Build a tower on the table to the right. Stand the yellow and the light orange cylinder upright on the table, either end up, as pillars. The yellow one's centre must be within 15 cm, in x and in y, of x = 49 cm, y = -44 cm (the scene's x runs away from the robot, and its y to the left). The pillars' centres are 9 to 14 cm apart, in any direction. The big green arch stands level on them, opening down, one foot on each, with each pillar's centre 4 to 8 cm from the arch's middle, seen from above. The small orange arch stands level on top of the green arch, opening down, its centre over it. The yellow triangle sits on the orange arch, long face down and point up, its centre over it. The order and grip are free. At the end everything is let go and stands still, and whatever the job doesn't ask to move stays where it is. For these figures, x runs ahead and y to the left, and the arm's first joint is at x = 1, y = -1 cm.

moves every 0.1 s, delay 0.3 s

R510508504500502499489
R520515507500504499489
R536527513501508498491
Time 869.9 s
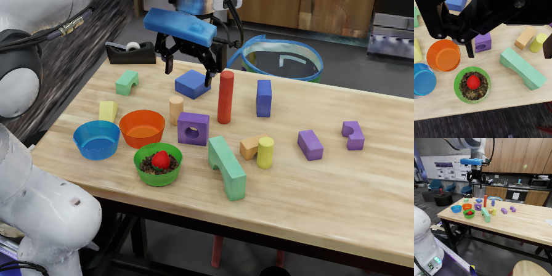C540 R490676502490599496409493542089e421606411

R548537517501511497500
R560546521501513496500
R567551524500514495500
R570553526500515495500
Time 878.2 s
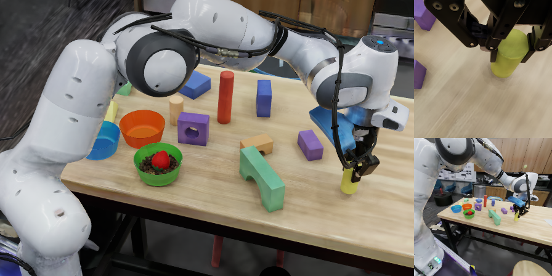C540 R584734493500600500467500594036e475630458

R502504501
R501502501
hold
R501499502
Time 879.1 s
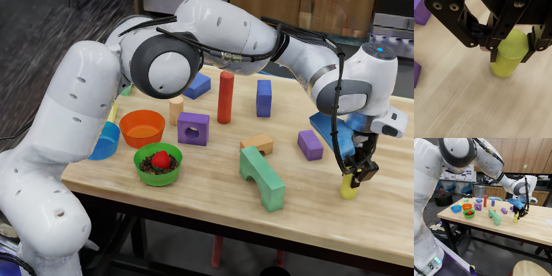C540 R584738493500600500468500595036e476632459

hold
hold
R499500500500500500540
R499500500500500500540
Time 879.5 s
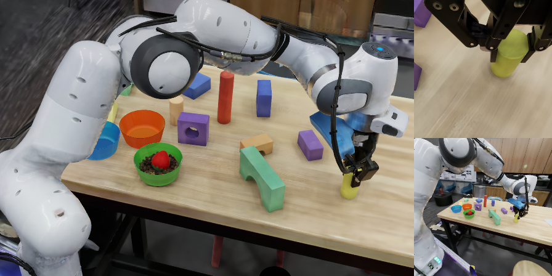C540 R584737493500600500469500595036e476632459

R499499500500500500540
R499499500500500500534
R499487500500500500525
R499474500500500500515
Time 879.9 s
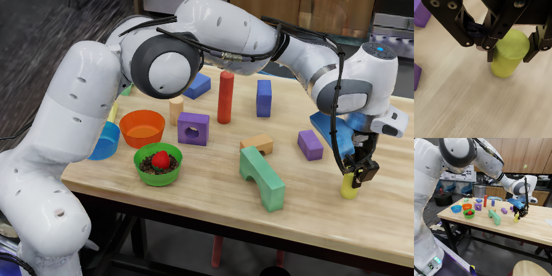C540 R584737493500600500469500595048e476632459

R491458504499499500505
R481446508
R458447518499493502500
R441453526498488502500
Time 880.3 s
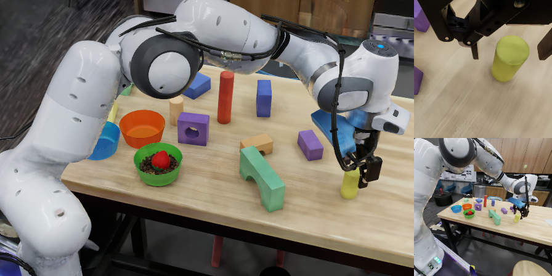C540 R586735494501600501469500595078e475631459

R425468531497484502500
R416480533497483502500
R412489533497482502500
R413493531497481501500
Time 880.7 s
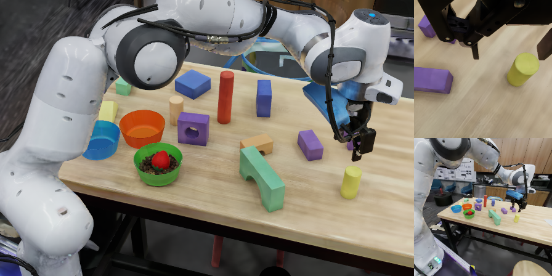C540 R579721503502600503463498593077e469625458

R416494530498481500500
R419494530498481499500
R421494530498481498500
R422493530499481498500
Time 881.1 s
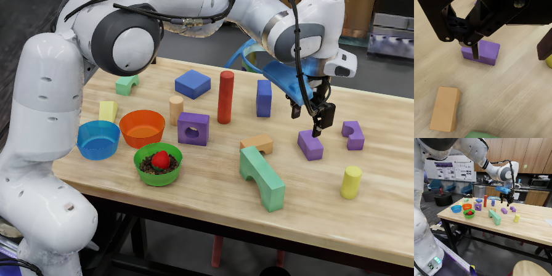C540 R555717518499600501447498585077e458618456

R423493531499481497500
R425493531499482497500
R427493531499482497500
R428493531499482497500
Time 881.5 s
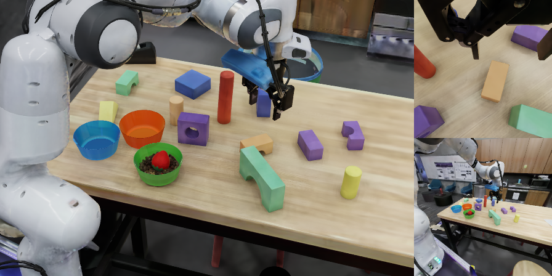C540 R532716532498600501432498573077e449614454

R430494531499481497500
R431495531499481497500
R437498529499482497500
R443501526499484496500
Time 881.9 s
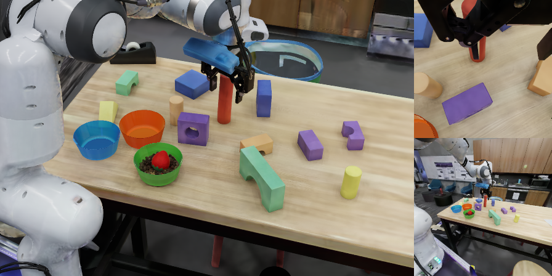C540 R509715545497600501420497560077e443611453

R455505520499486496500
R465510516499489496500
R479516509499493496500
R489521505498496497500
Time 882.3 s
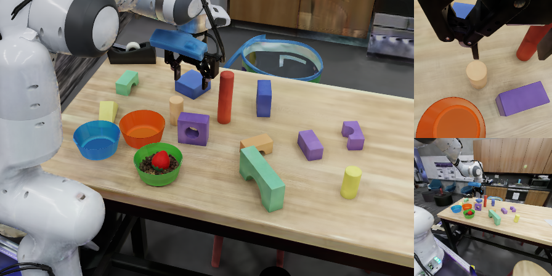C540 R488715557497600501411497545077e439611454

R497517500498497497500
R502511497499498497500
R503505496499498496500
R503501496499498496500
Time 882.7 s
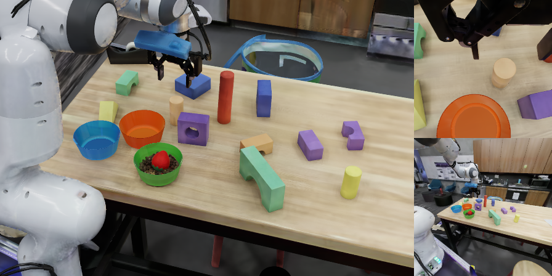C540 R479718562497600501408497539077e438612456

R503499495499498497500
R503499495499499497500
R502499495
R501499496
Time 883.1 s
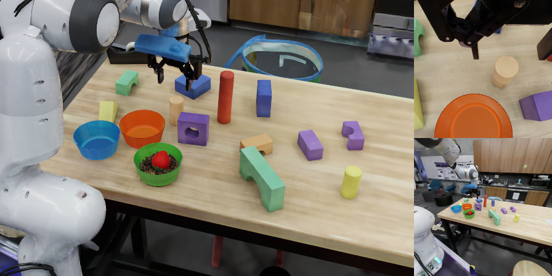C540 R479721562498600500408498538077e438613458

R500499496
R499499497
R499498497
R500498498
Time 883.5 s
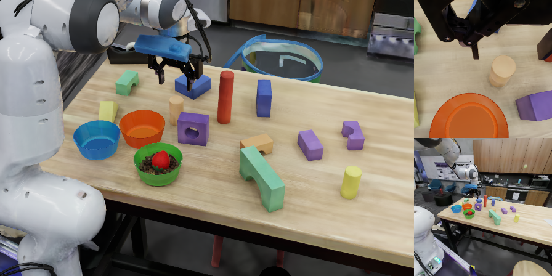C540 R479721562500600499407500538077e438612458

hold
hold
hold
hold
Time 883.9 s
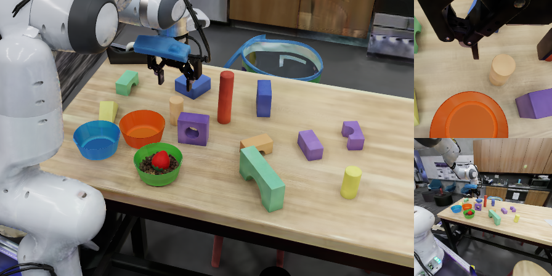C540 R479720561500600500407500538077e438612457

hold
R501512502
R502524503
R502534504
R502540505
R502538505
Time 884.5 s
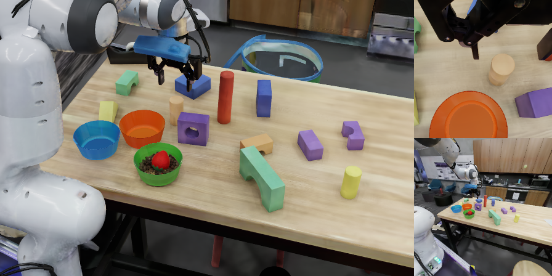C540 R479721561500600500407500538077e438612457

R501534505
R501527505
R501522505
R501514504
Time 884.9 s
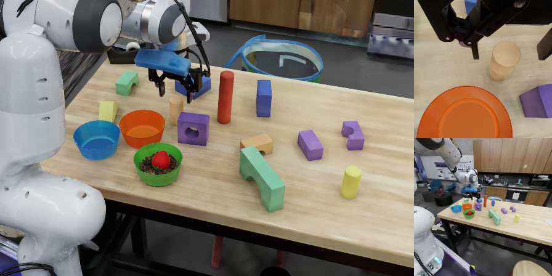C540 R479731561500600500407500538077e439614460

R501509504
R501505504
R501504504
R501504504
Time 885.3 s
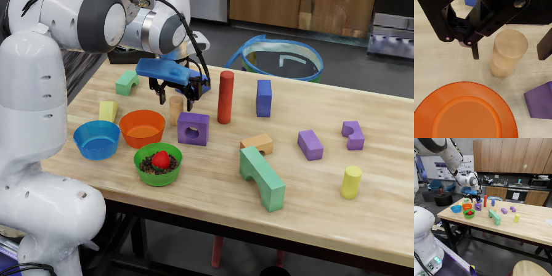C540 R479736561500600499407501538077e440615463

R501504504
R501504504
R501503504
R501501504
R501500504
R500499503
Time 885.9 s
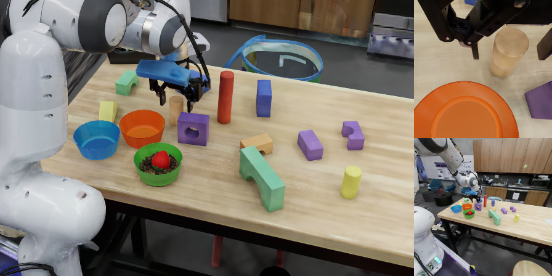C540 R480737561500600499407501538077e440616463

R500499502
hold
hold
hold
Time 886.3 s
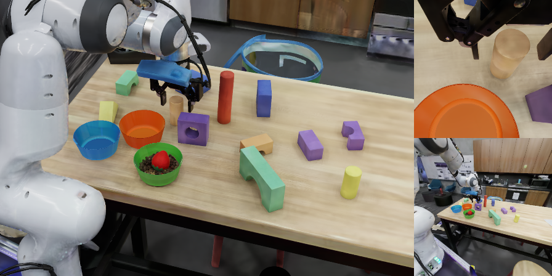C540 R480738562501600500407501538077e440616464

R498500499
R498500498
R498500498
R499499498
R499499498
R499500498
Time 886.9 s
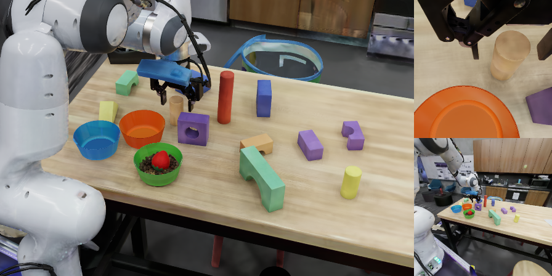C540 R480738562500600500408500538077e440616464

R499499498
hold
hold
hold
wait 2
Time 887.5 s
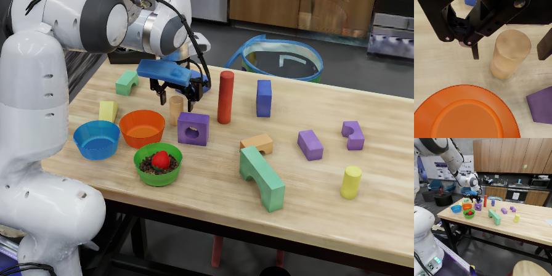C540 R480738562500600500407500538077e440616464

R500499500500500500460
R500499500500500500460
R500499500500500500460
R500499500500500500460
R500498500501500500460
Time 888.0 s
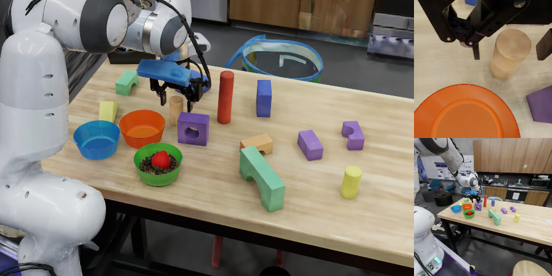C540 R480738562500600499407500538070e440616464

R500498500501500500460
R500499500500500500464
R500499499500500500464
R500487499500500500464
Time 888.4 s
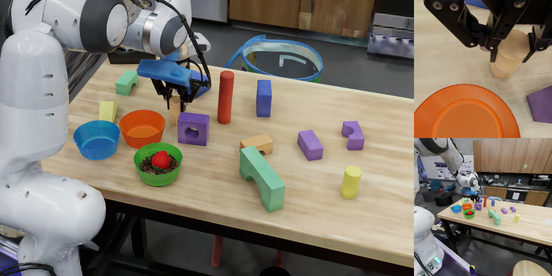C540 R480738562500600500407500538036e440616464

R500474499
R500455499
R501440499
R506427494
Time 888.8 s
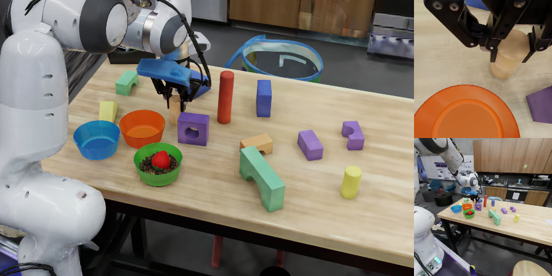C540 R480736562500600500407500538036e440616463

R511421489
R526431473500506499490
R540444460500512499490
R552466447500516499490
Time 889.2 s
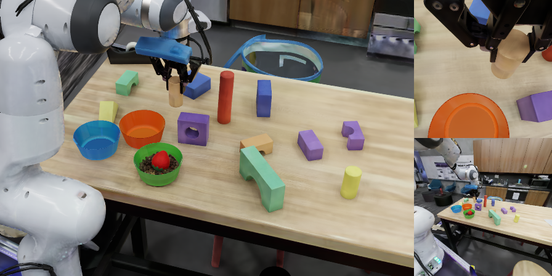C540 R480719562499600500407499538036e438612457

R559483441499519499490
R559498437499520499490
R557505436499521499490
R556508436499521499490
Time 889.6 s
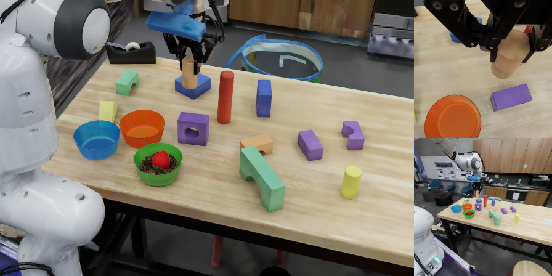C540 R492700551499600501412499547036e437608447

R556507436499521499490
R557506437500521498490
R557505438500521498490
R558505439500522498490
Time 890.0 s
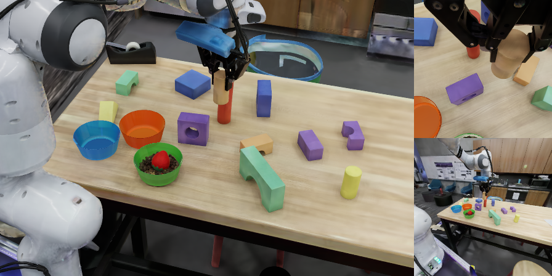C540 R511700532498600500422499563036e438607441

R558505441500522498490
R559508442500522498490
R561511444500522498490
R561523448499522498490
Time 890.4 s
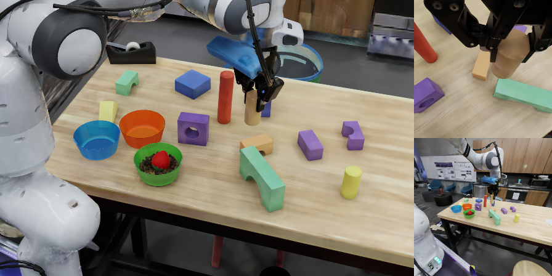C540 R529700512498600500436499577036e440607437

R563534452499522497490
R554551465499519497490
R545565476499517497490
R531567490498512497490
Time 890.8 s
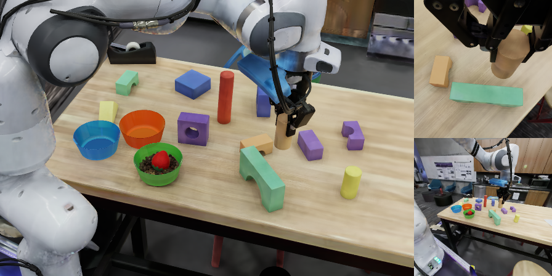C540 R545702492498600501453498588036e444607436

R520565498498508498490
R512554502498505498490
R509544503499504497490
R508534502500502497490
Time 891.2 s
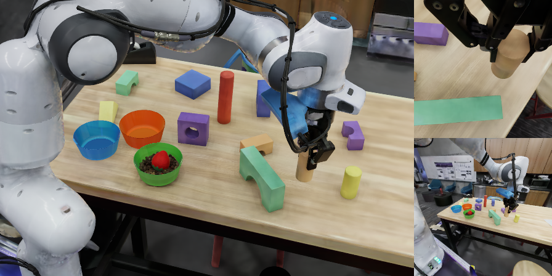C540 R555718484498600501466498594036e452611441

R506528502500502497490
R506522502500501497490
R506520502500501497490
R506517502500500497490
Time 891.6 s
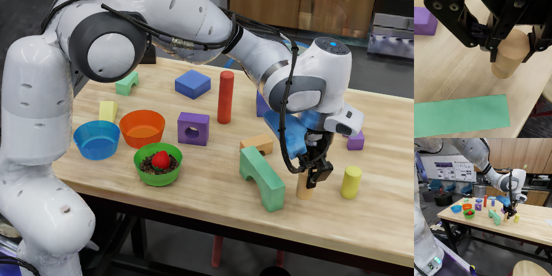C540 R557730484497600500468499595036e456614447

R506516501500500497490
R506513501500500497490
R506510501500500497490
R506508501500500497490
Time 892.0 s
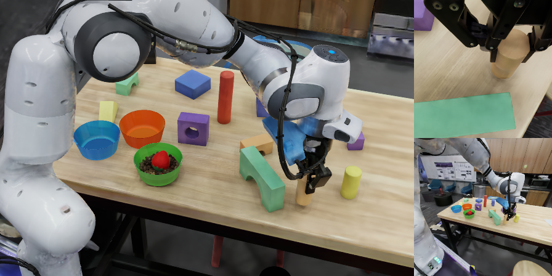C540 R557734484497600500469500595036e458615448

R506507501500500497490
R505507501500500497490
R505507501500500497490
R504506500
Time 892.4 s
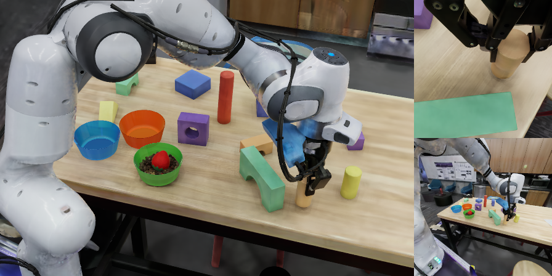C540 R557736484497600499469500595036e458615449

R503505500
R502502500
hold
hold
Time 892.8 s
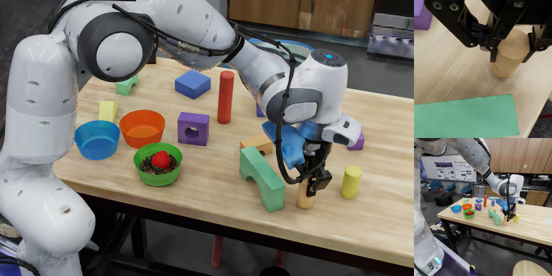C540 R558737484499600500469500595036e458615449

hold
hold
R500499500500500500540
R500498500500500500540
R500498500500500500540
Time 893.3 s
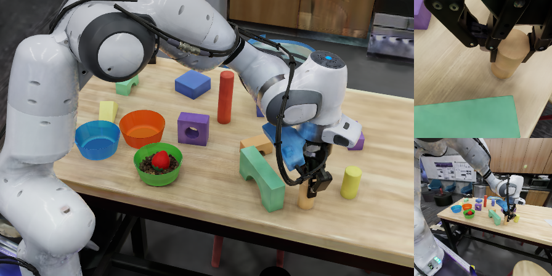C540 R558738484500600500469500595036e459616449

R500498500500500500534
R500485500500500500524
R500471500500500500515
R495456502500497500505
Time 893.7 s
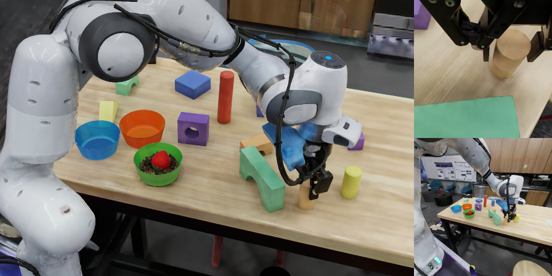C540 R558738484500600500469500595058e459616449

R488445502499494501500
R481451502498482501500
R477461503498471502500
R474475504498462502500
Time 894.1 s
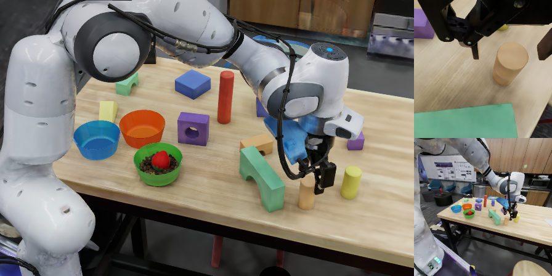C540 R559731486501600501468499595078e457614447

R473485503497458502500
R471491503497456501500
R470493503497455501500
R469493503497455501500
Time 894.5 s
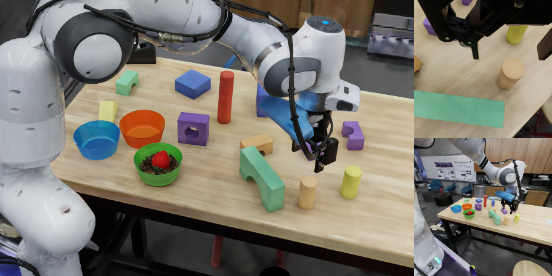C540 R555719488502600502444499583078e451611442

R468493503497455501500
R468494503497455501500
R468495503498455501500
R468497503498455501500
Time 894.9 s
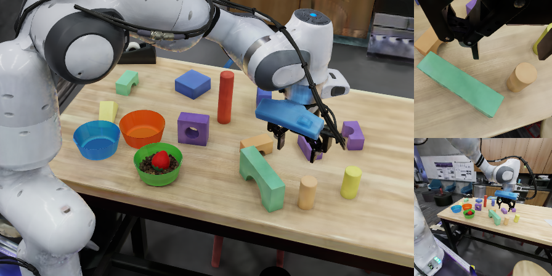C540 R549717491502600502414500550078e448609440

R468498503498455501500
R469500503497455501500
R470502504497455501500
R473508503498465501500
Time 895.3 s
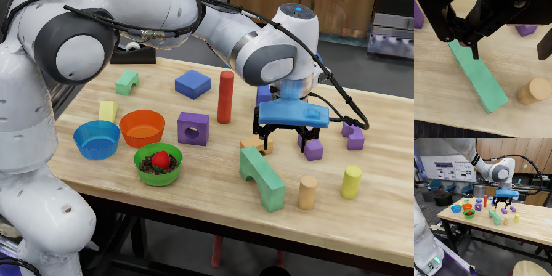C540 R542716494501600502400501508078e444608437

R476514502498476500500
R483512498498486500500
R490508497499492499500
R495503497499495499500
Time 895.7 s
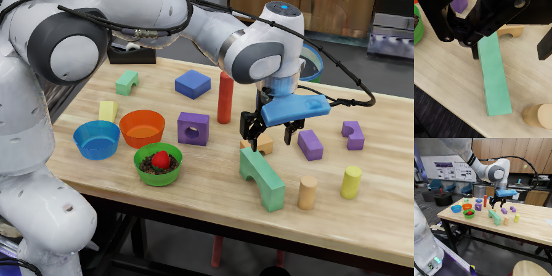C540 R535717497500600501405500468078e442607436

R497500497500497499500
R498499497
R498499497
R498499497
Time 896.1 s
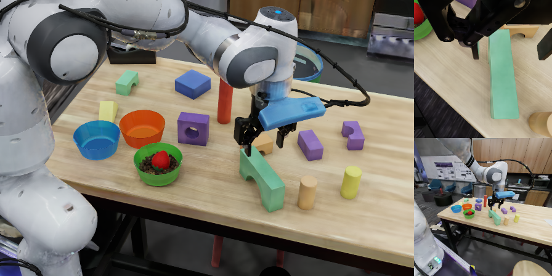C540 R532720497499600500408499461078e441607436

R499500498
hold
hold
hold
